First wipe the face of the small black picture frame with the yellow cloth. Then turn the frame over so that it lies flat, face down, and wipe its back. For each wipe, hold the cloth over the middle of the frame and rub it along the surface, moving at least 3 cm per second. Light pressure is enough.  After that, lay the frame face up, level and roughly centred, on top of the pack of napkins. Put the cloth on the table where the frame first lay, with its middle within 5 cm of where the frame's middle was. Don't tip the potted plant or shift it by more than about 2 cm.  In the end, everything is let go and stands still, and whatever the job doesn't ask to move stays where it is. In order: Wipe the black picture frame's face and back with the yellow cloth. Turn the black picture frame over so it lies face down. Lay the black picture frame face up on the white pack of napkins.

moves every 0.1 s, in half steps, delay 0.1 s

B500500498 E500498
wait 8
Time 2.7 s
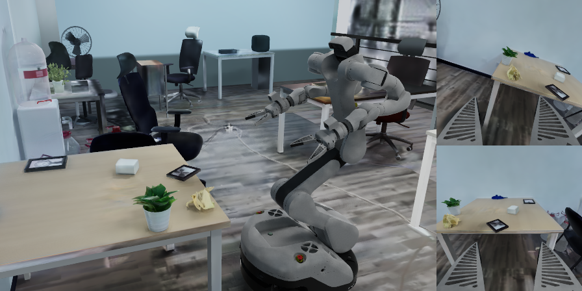C519 R546655784413537467465501594119e703612821 L588656661415541467454471584119e736610732 E500533

B505500500
B510499499
B515499500
B519499500
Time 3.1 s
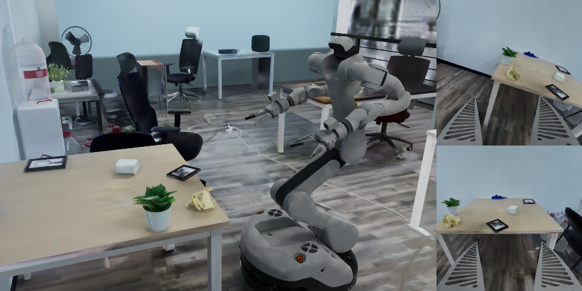C519 R545655784413537467465502594119e702612821 L587656660415541467454471584119e736610732 E500533

B521499500
B522499500
B522498500
B522498500
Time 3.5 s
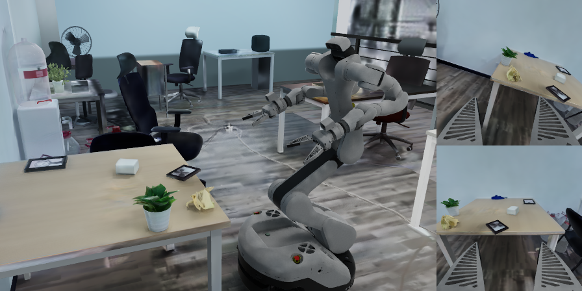C519 R541655782413537467465501594119e698612819 L583656659415541467454471584119e732610731 E500533

B522498500
B522498500
B523498500
B523498500
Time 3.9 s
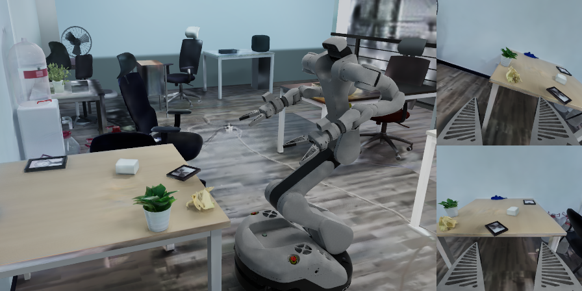C519 R536655781413537467465501594119e693612818 L578656657415541467454471584119e727610729 E500533

B523498500
B523498500
B522498500
B522498500
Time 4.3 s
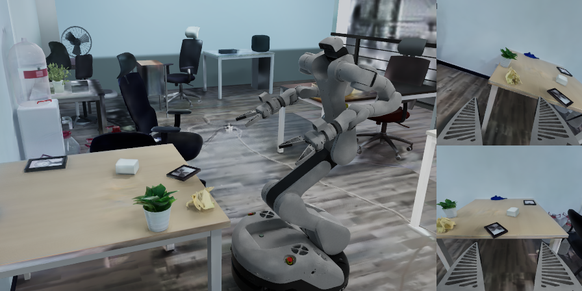C519 R531655779413537467465501594119e688612816 L574656656415541467454471584119e722610728 E500533

B522498500
B522498500
B522498500
B523498500
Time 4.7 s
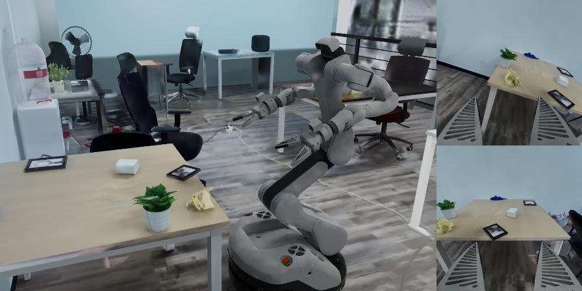C519 R527655777413537467465501594119e684612815 L569656654415541467454471584119e717610726 E500533

B523498500
B523498500
B523497500
B522497500
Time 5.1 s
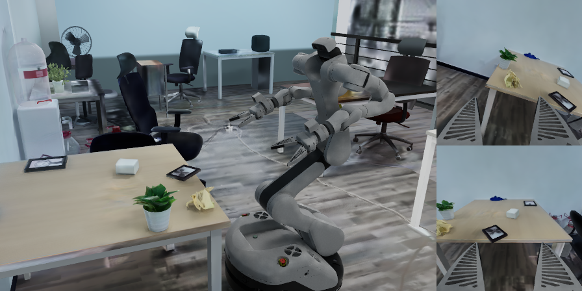C519 R522655776413537467465501594119e679612813 L564656653415541467454471584119e712610725 E500533

B522497500
B522498500
B522498500
B523498500
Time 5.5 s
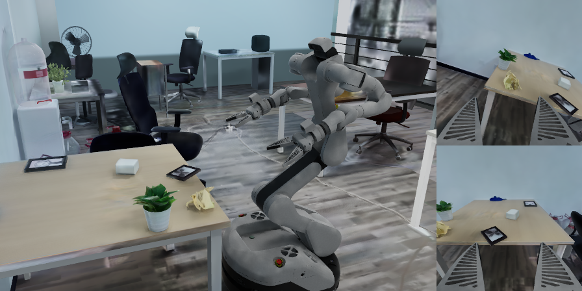C519 R517655775413537467465501594119e674612812 L559656651415541467454471584119e708610723 E500533

B523498500
B523498500
B523498500
B522498500
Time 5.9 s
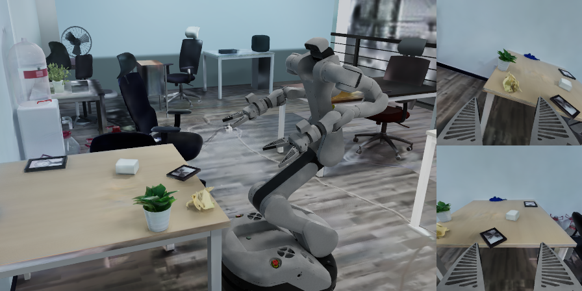C519 R512655773413537467465501594119e669612810 L554656650415541467454471584119e703610722 E500533

B522498500
B522498500
B522498500
B522498500
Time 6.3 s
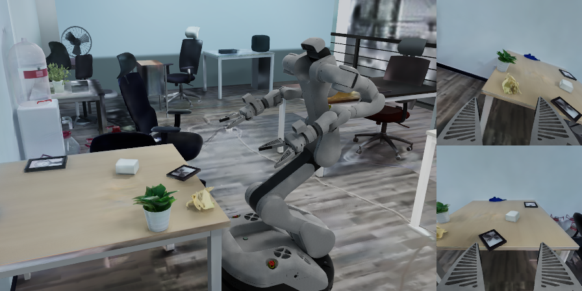C519 R507655772413537467465501594119e664612809 L549656648415541467454471584119e698610720 E500533

B523498500
B523498500
B523497500
B523497500
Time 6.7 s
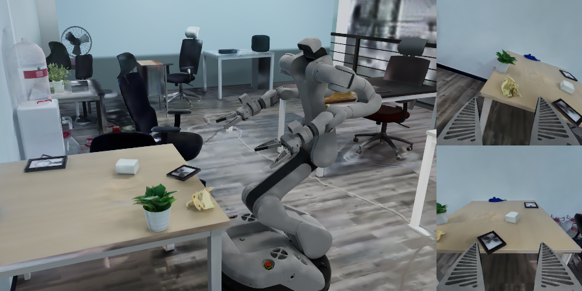C519 R502655770413537467465501594119e659612807 L545656647415541467454471584119e693610719 E500533

B522497500
B522498500
B522498500
B522498500
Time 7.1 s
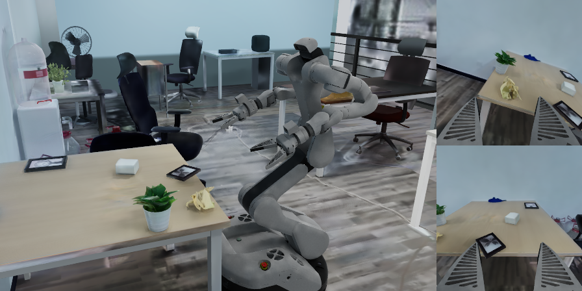C519 R498655769413537467465501594119e655612806 L540656646415541467454471584119e688610717 E500533

B523498500
B523498500
B523498500
B523498500
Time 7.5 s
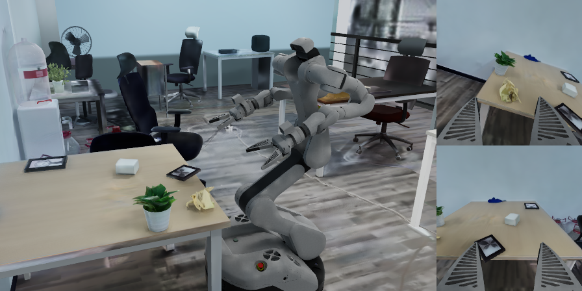C519 R493655767413537467465501594119e650612804 L535656644415541467454471584119e683610716 E500533

B522498500
B522498500
B522498500
B522498500
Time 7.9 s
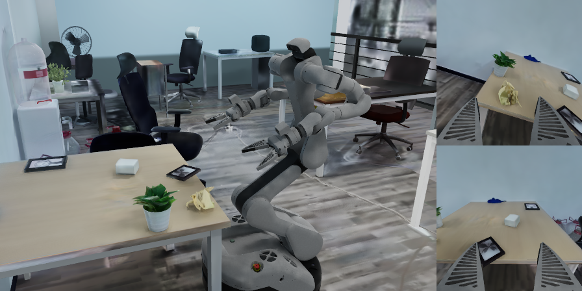C519 R488655766413537467465501594119e645612803 L530656642415541467454471584119e679610714 E500533

B522498500
B523498500
B523497500
B523497500
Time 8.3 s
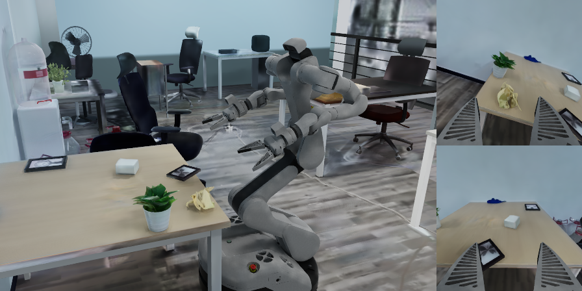C519 R483655764413537467465501594119e640612801 L525656641415541467454471584119e674610713 E500533

B518498500
B512498500
B508499500
hold
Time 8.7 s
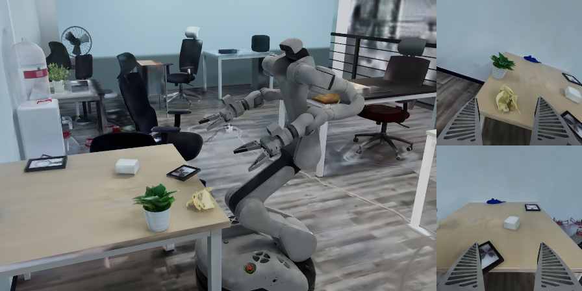C519 R479655763413537467465501594119e636612800 L521656640415541467454471584119e670610712 E500533

hold
hold
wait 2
R501504496503498503500 L497502501499504497500
R500510494508496507500 L494504500498508493500
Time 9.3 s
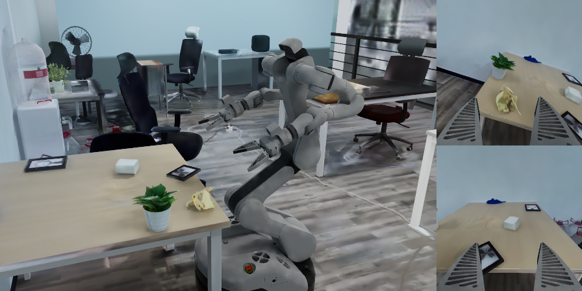C519 R479655763413536467465501594119e636612800 L521656639415541467454471584119e669611710 E500533

R503524486515494512492 L484504503496518488500e505542419
R505532480522492516492 L477504505493526485500e499558389
R506538477526488518488 L470506506490532481500
R505538474527488520493 L468504508490534480500
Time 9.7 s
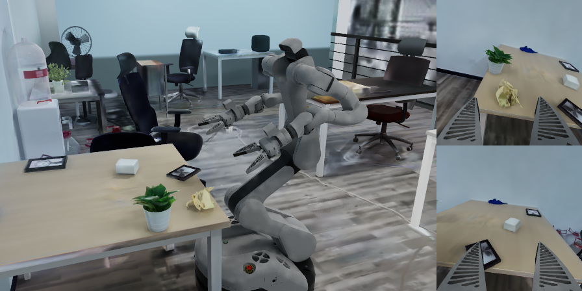C519 R479660760411532467461486591108e635612804 L519659639416549476462478590119e668618696 E500533

R501536473528488523489 L466502507490534481500
R502536471526486522493 L466500505490534481500e430556350
R502536471526486522489 L470504502490534480500e441514326
R500534470526488522493 L473506493488532479500
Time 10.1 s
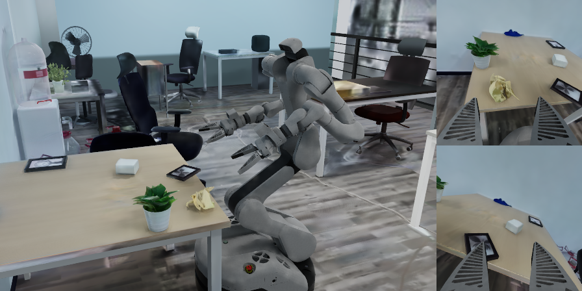C519 R479668756410526465457462582093e632615809 L514662642421560493482487597119e658630669 E500533

R499534472526488522489 L477510488486532478500
R499534472526488522493 L479514486485532478500
R499534472526488522489 L479512486485532478500
R499534472527486525493 L477512492486532478500e430392380
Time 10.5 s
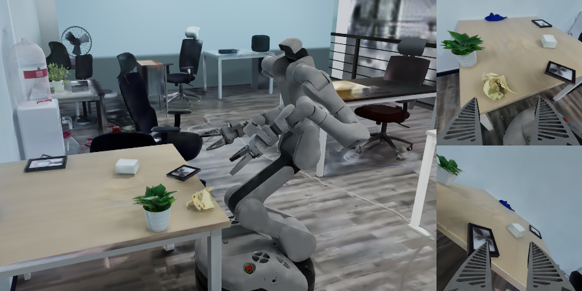C519 R480675751410519462458441569078e627621812 L509665642430572506503494600119e647618636 E500533

R499536472527486525489 L478510490486532478500
R499536472526488522493 L477508494488532479500
R499534472526488522489 L475506491488530479500e414362431
R499534472526488522493 L473502486488530481500e410346449
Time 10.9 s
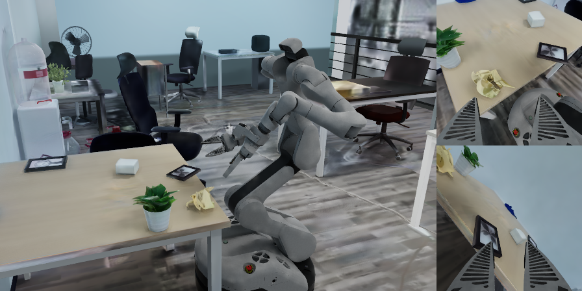C519 R480683746411513457464422551062e621627814 L506669643445582515525498597119e632597617 E500533

R499534472526488522489 L478506490489518483500
R499534474528488523493 L476504485489504488500
R496538482528490523491 L474498484493484495500
R495540485527492525495 L471496481494470500500e470488494
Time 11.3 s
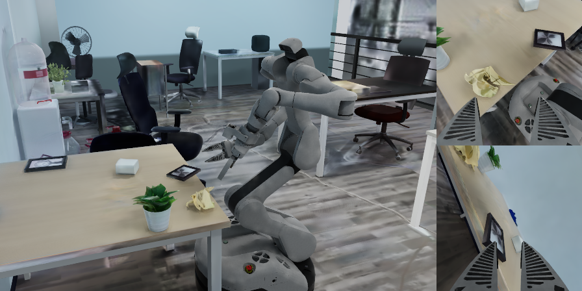C519 R481690741413508451473409532048e615632814 L503672643457589516532499595119e618575611 E500533

R493544489527496525500 L474500489497464501500
R493546495527498526500 L459480490495464507500
R492542499523498525500 L469492491496462505500e480526491
R491536501521500520500 L467484492497466508500e484546492
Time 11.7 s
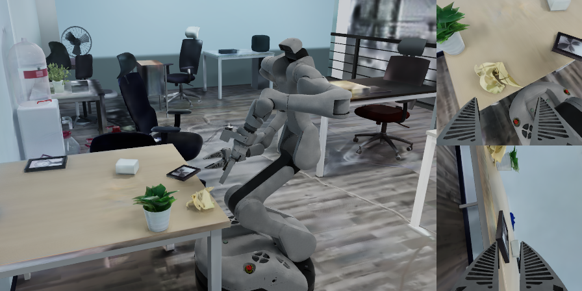C519 R481699739415503448489401513044e609637811 L500675640457590503506500600119e612575610 E500533

R491522501514500514500 L474488501500478506500
R494514500509500512500 L483500507501476503500
R496512501509500512500 L482504504501466503500
R494506498506502506500 L475498504501464503500
